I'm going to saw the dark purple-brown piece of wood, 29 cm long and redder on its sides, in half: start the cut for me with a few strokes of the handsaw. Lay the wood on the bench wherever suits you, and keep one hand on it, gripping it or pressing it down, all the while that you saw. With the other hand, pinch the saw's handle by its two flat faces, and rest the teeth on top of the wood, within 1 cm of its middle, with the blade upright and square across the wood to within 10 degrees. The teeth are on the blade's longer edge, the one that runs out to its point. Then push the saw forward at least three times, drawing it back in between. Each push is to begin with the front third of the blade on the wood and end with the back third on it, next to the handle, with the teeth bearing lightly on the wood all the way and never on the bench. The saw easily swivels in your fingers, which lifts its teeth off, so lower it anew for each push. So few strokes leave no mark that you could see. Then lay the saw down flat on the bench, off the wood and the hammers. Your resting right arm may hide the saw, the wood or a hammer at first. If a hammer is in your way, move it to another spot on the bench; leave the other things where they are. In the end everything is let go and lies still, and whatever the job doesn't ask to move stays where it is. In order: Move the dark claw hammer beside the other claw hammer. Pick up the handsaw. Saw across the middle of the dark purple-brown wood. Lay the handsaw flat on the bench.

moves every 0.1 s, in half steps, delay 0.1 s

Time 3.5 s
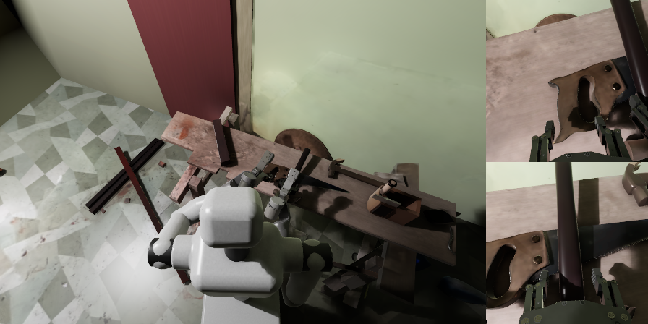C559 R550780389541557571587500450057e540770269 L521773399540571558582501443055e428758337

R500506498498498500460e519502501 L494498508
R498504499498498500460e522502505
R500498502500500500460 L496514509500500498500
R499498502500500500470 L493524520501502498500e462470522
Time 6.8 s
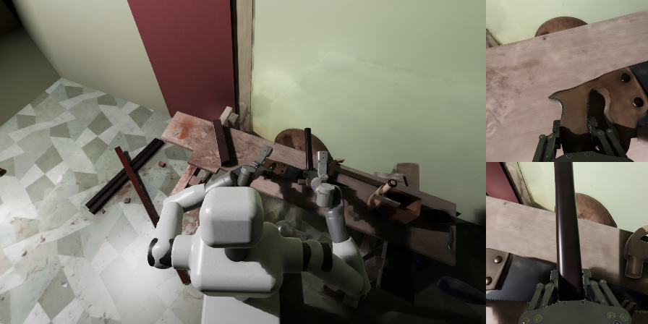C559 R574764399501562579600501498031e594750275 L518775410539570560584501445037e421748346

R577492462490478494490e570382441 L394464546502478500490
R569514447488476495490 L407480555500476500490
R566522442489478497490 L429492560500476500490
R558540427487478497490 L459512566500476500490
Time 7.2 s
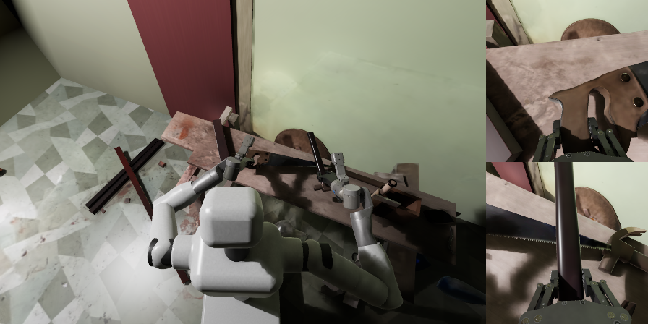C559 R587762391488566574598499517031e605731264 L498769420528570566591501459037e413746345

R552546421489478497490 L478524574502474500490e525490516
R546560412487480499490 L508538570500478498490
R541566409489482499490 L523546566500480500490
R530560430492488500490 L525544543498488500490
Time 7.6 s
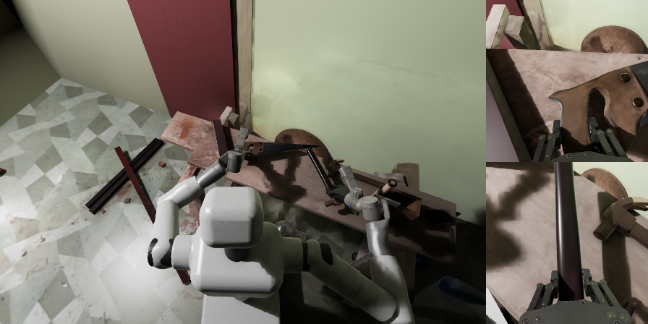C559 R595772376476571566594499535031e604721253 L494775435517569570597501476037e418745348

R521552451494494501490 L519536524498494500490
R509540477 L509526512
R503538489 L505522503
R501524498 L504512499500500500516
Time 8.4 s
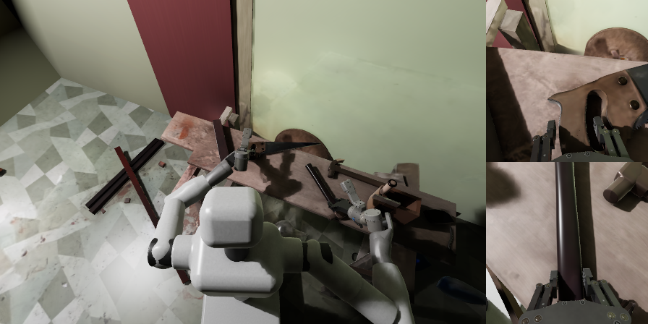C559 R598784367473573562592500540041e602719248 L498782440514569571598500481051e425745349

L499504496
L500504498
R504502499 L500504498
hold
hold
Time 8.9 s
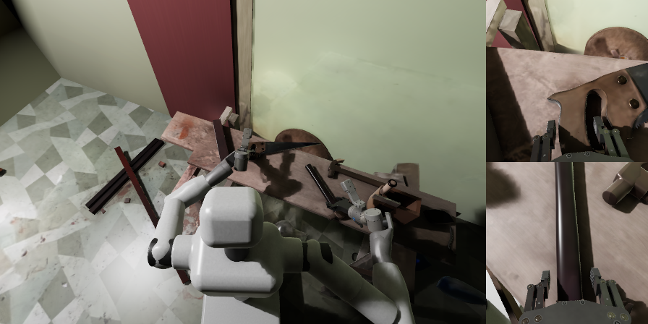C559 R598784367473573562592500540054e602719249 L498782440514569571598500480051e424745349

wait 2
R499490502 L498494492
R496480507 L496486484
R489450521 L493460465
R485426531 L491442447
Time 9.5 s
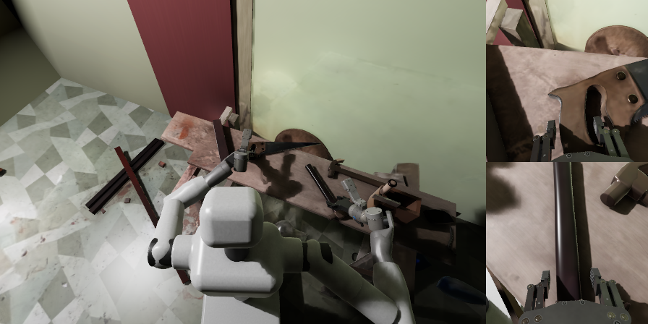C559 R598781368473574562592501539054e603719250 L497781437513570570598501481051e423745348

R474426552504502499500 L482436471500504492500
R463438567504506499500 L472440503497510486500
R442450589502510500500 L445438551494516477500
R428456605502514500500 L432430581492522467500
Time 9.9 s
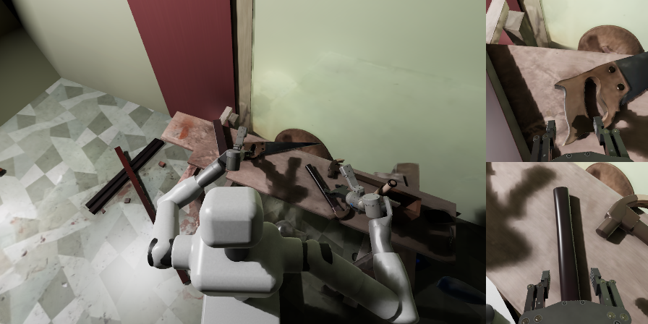C559 R593768379476573564594501534054e607719258 L493770433523571567596493474051e415744347

R414460607503512497500 L413430586489520466500
R410462601503512497500 L416430575489520464500
R406470592501512498500e536320641 L419434556489522464500
R411478587501514496500e488218672 L421438539489522464500
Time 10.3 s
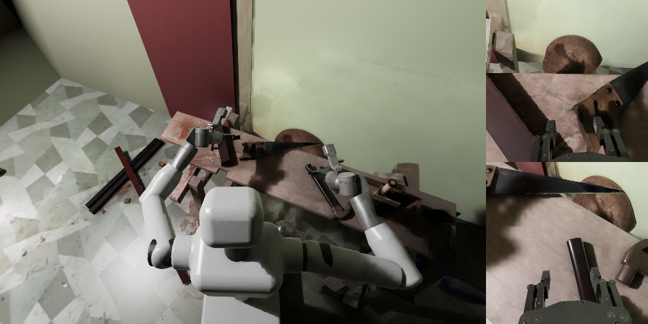C559 R575760401482572567597503523054e613710282 L480757446554566553584465458051e402733349

R412498574498516492500e448270676 L426440517489522464500e454426506
R410508568498520490500e425362668 L432446501487524464500e462426506
R391516557499514494500 L432450482488524468500
R387518550498514499500 L439450464487526464500
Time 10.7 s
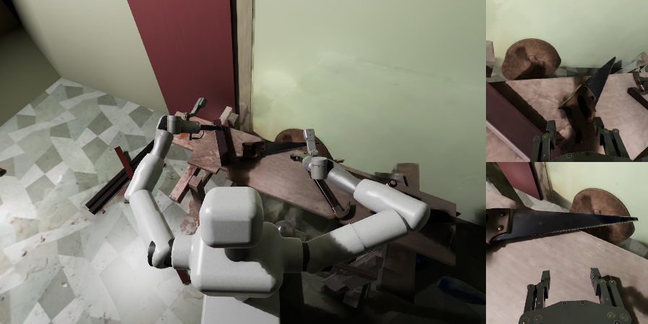C559 R556757417493571570600501509054e607676313 L468746447579551533561440448051e394720350

R383522544498514499500e484670601 L448460458490520469500
R404522527501508510500e499668560 L458470455492516475500
R441522511501504510500e501616529 L477486473495508487500
R477520500498504507500e500556508 L491498498
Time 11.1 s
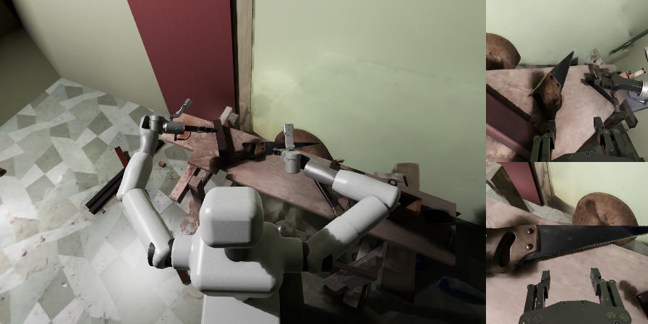C559 R538758425497570571600500504054e602690329 L459738438592535517539426446051e390715349

R498512499 Le498488500
R502504500e500496500 Le498488500
Re500490500
L499496502
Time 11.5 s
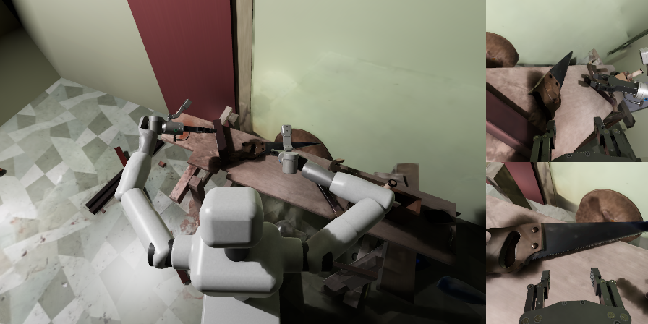C559 R537760424497571571600502503054e602697330 L458738437592535517538425446051e389714348

hold
hold
hold
hold
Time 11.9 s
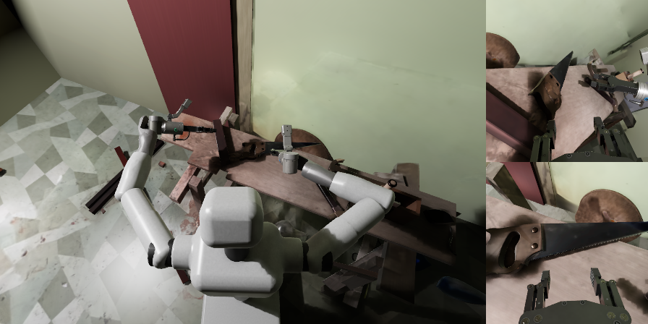C559 R537760425497571571600502502054e603697330 L458738437592535517538425446051e389714348

hold
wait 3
R509502494500498502500
R519502487
R554508461504494499500
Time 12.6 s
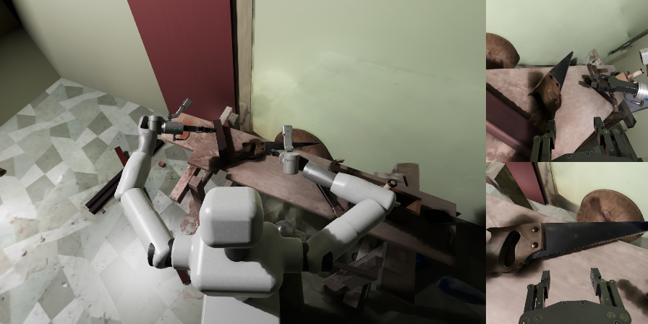C559 R538760424495570571600503503054e604697327 L458738438592535517538425446051e389713348

R580510442506490499500e553480400
R602516429504492499500e554482373
R606510430506492499500
R607512425506492499500
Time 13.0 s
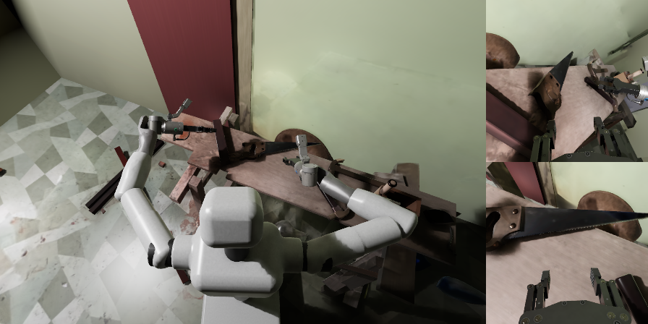C559 R554762413490567573599502511054e613696307 L458738438592535517538425446051e389713348

R607514425504492501500
R600514429504492501500
R597512436504494501500
R563510455e482544412
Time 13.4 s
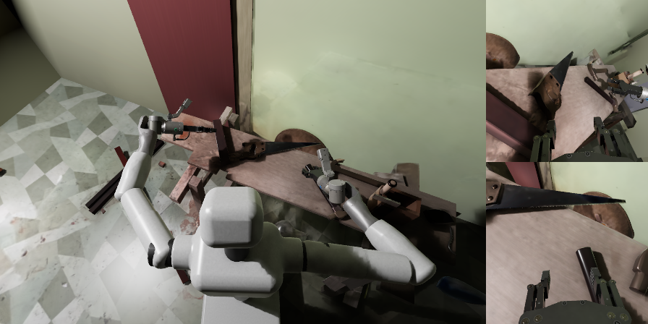C559 R573764398484564575598501520054e616702278 L458738438592535517538425446051e389713348

R540506477e486540452
R510494498
R507496502
hold
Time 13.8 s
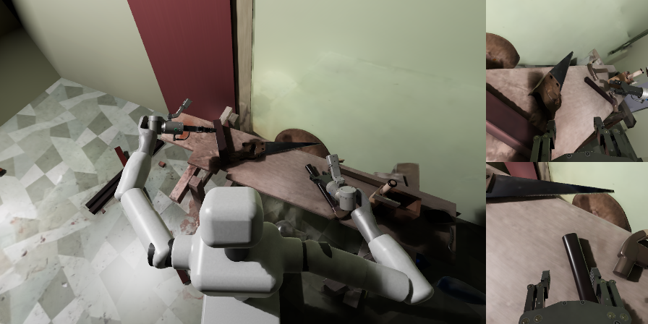C559 R580765394484564575598502520054e613708268 L458738438592535517538425446051e389713348

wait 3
Re494530491
Re486558487
R499494504e482570486
R497494505e477574489
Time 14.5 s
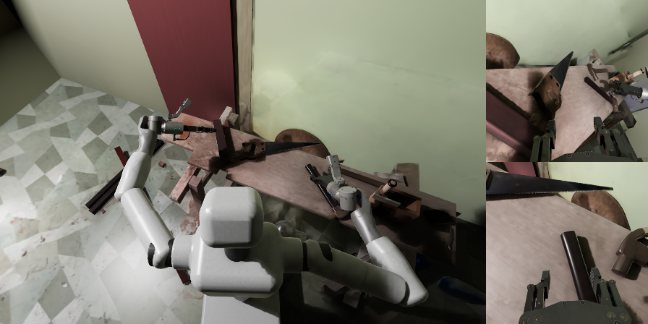C559 R581765394484564575598501520054e612714266 L458738438592535517538425446051e389713348

R496504499e473580492
R491510496e467586494
R489508499e461592500
R486504502e456594505
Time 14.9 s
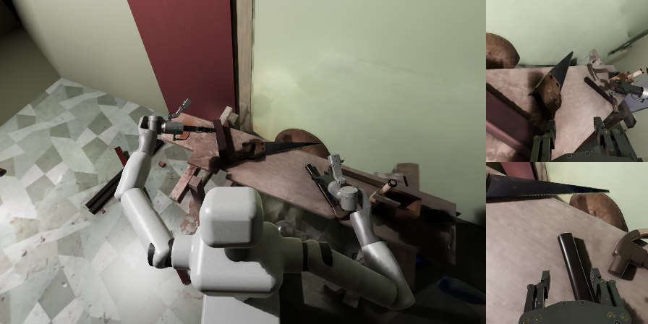C559 R582765394485564576598500519054e608725265 L458738438592535517538425446051e389713348

R486502503e459584508
R488500503
R492502502
R496506499
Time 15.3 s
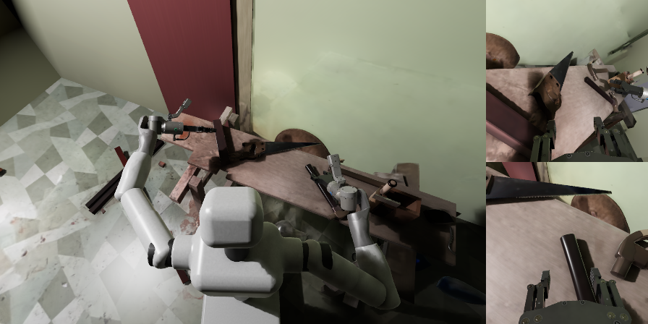C559 R581765394484563576598501519054e604734265 L458738438592535517538425446051e389713348

R498504500
hold
hold
hold
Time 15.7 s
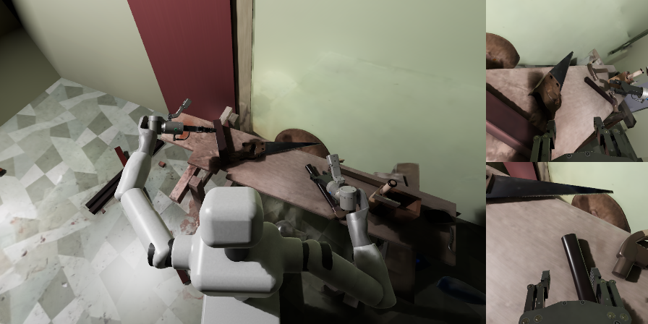C559 R580765394484564576598501520054e602737266 L458738438592535517538425446051e389713348

hold
hold
hold
R492500502
R483498506
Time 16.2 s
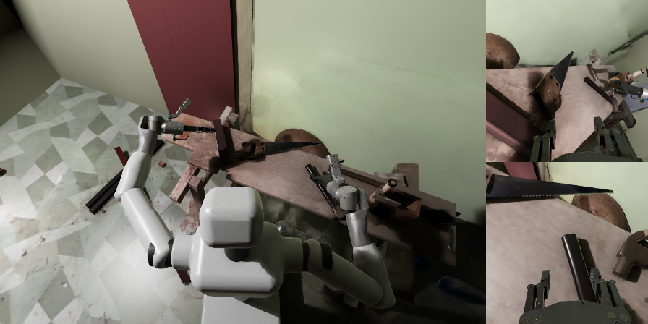C559 R580765394484564575598501519054e602737267 L458738438592535517538425446051e389713348

R446492524496498501500e518494547
R417486538492496502500e523496583
R394478548490494501500
R386474556490494502500
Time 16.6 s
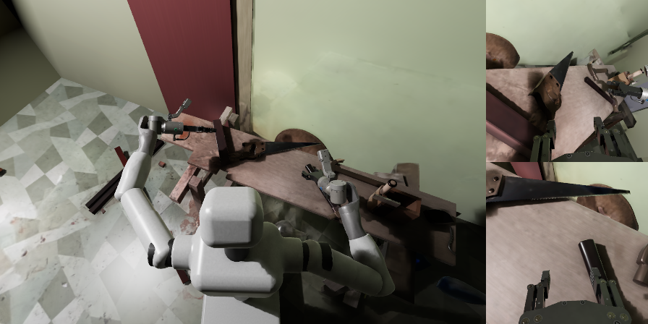C559 R569765398484568571598504519054e604738278 L458738438592535517538425446051e389713348

R380468562493494504500e476526642
R380466562493494504500e474504641
R385470560492496500500
R381472559492496502500
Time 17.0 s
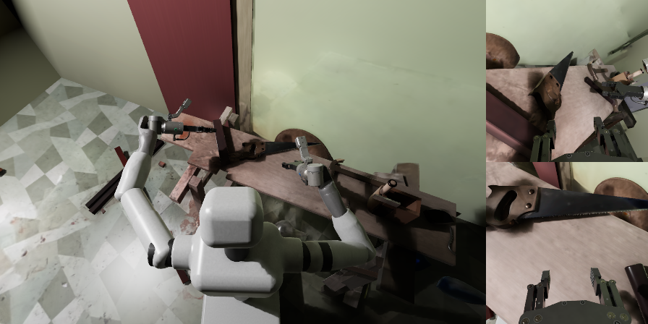C559 R545762409480574564597508521054e598743305 L458738438592535517538425446051e389713348

R380472557491496504500e454468625
R382474557489496505500e452454620
R389474559490496501500
R384476556490496502500
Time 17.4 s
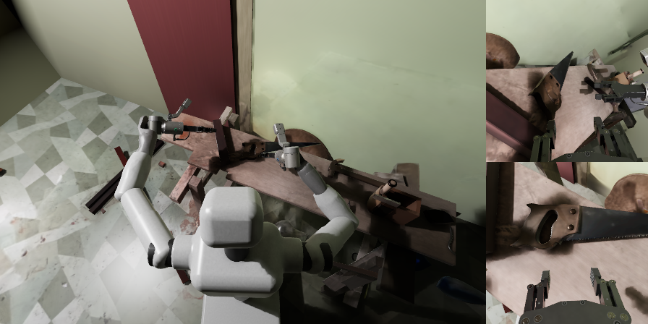C559 R521758420477579557597512522054e587739330 L458738438592535517538425446051e389713348

R395484550492502502500e430454582
R406492543494506500500e439450567
R439514526504516493500
R463534509512528491500
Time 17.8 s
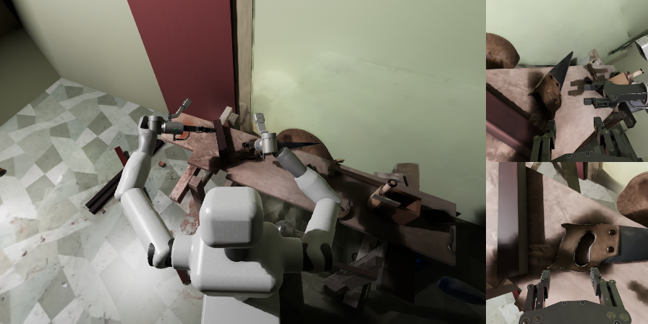C559 R502756430478581555597514518054e574731346 L458738438592535517538425446051e389713348

R476552494514532488500e495458522
R481552490515532486500e493424537
R490548494516532483500
R491544496516530483500
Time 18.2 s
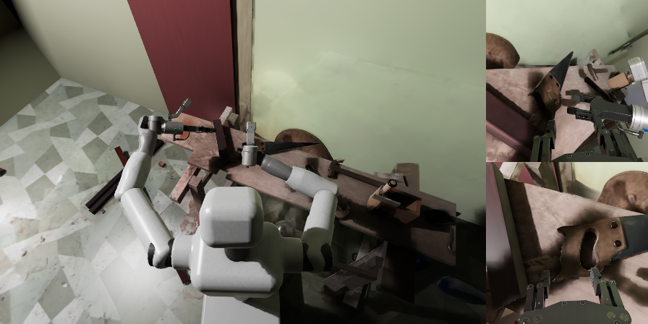C559 R496766429499576565600507494054e569723351 L458738438592535517538425446051e389713348

R493530498511520487500
R500514502508512492500
R503504503503508497500
Re493484504
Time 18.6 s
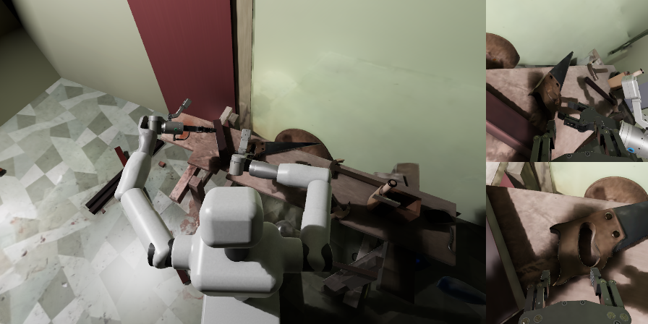C559 R495772429513571569598501481054e562711357 L458738438592535517538425446051e389713348

hold
hold
hold
hold
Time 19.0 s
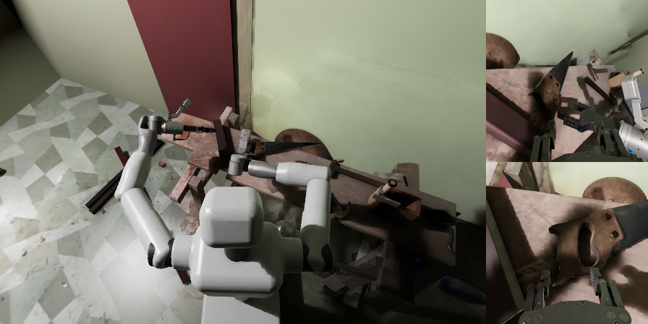C559 R495772429514571569598500480054e561710357 L458738438592535517538425446051e389713348

R501504504
R500508508503500503500
R504524522
R510542532e488500503
R515550542e483502504
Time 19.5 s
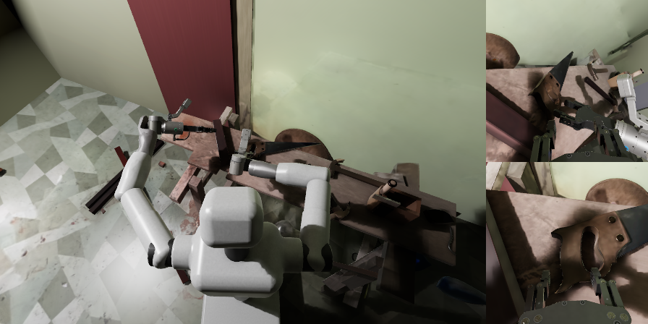C559 R495775432512570570598503481054e560711357 L458738438592535517538425446051e389713348

R514546548
R511538536
R507532521
R502514510498500499460
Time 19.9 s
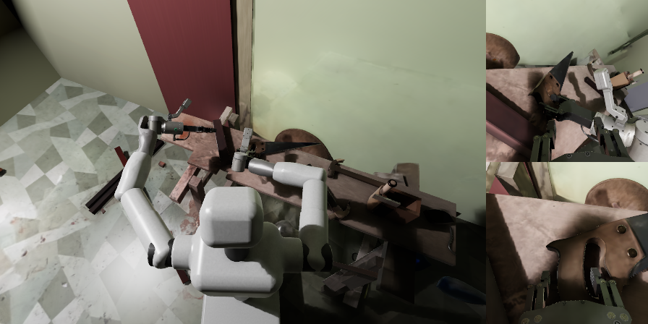C559 R497783440513570571598502480054e557712358 L458738438592535517538425446051e389713348

R502506501498500499460
R500502498500500500460
R500502498500500500465
R500502498500500500465
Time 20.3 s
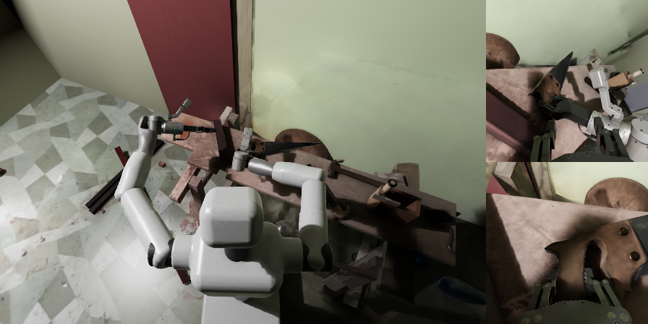C559 R497784441513570570598502480036e556713358 L458738438592535517538425446051e389713348

R500502498500498500465
R500494498
R500486500
R500458500
R496432501504498501490
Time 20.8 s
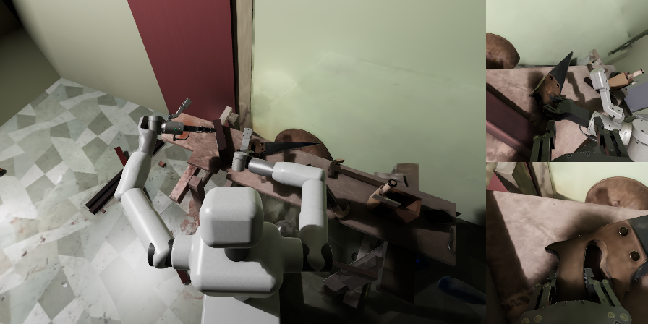C559 R497783440512571569598501481037e557712358 L458738438592535517538425446051e389713348

R476414496517488504490 L500500498
R459416486524480504490 Le496484501
R439418472533468506490 L501498496500502500500e496482501
R427416465539462509490 L497502497
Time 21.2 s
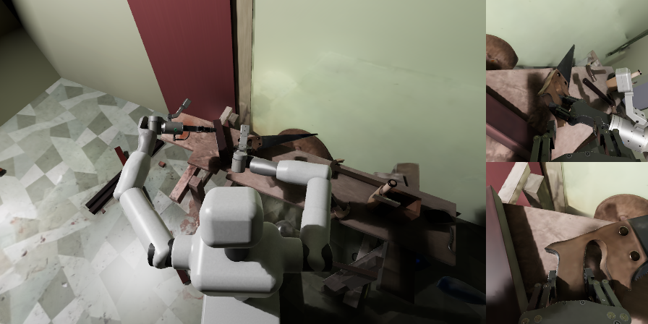C559 R491768438503562579600505492037e561707357 L458738437592534517538425446051e389712348

R423430458541460508490 L500498498501502498500
R421438458542460510490 L500498498
R423454458539460509490
R425460457541460508490 L501498496500500498500
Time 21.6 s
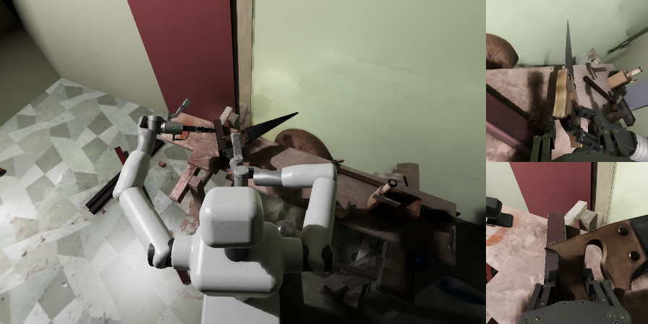C559 R474754430474535590597509524037e566705356 L458737437593534516537426445051e389711348

R437476462535466508490e505532495 L501498496
R444490467528470505490e501538496 L499500496500502498500e499484502
R469498483516484504490 Le500482502
R489500497507494502490 L496502501
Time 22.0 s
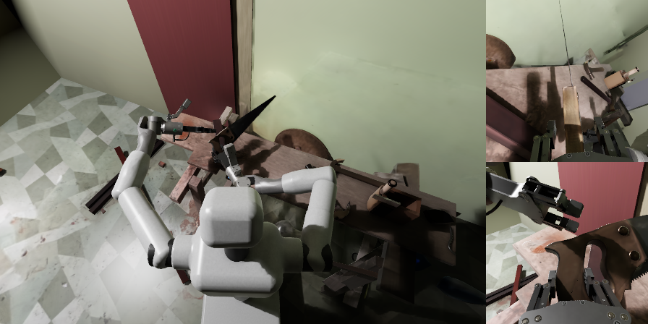C559 R461749422452512587587505548037e566710356 L458737436593533515536425445051e388710348

R496494501
R498492500
R500492502
R500492502
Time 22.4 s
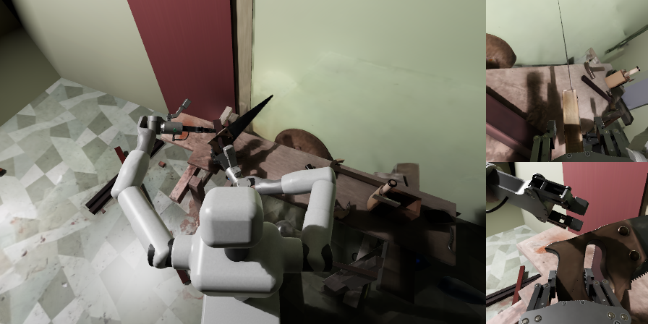C559 R460750422450510586587505550036e566711356 L458737436593533515536425444051e388709348

R499492502
R499492502
R500494502
R500494502
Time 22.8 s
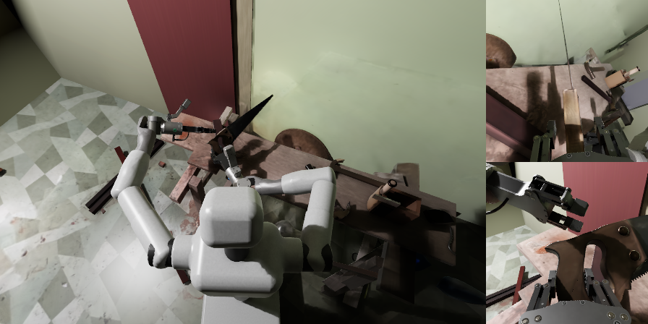C559 R460750422450510586586505550036e566711356 L458737436593533515536425445051e388709348

R500496502
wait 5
L506504499502498500500
L511506495504496501500
L532516498
L550520504
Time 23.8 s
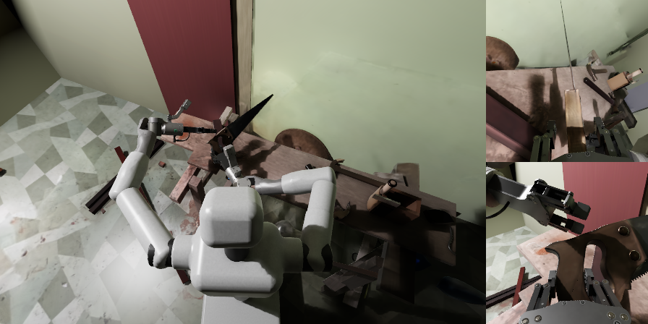C559 R460749422450510586586505550036e566710356 L459738437592533518538426444051e387710347

L559522504
L555520505
L535512501
L518506499
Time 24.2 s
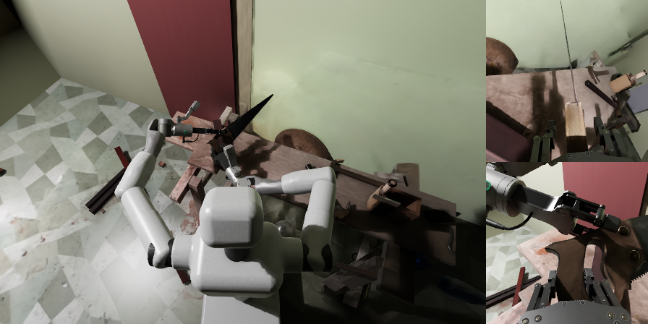C559 R460749422450510586586505550036e566710356 L469741438593533518538426444051e390713349

L506502500500502500460
L506502499500502500460
L502502500500500500462
L502502500500500500477e500490502
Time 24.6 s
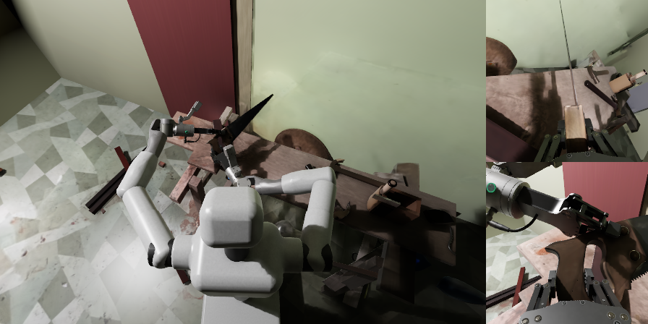C559 R460749422450510586586505550037e566710356 L470742438593533517537426444025e391713350

L504502499500500500477e500490502
L501502498499502502477
hold
hold
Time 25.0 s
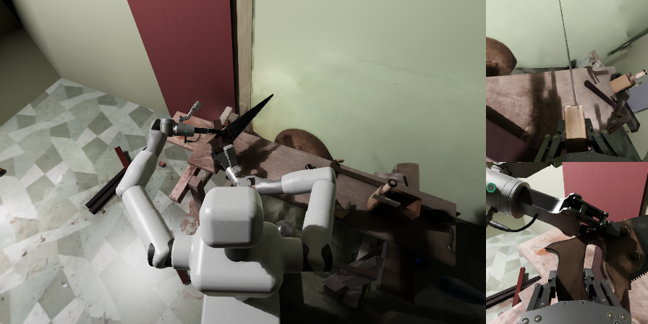C559 R460749422450509586586505550037e566710356 L470742438593533517537426444025e391712350

hold
hold
hold
hold
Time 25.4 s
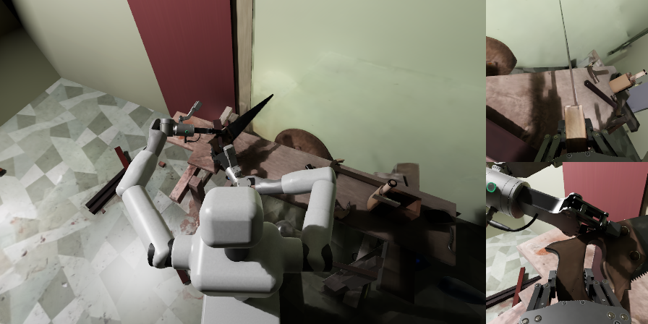C559 R460749422450509586586505550037e566710356 L470742438593533517537426444025e391711350

hold
R500500500500500500516
R500500500500500500516
R500500500500500500513
